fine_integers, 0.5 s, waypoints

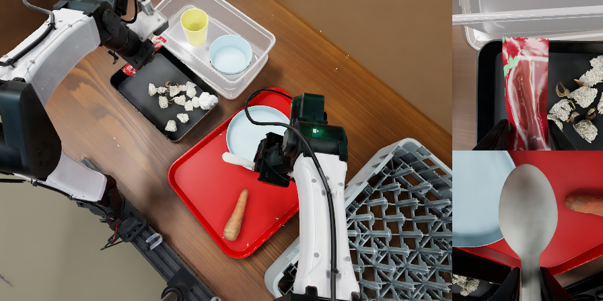R 305 52 121, -19 32 -93, -85 -53 -1, 16. L 318 442 128, 36 10 -93, 4 -99 -9, 28. Camera 142 4 772, 20 18 -96, 70 -72 1
30466,5177,12051,-25459,14080,4798,1594,31824,44216,12758,-29908,-335,-5568,2837

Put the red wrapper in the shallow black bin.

30474,5183,12070,-25455,14075,4792,1164,31096,43529,5343,-30547,86,-4873,2558
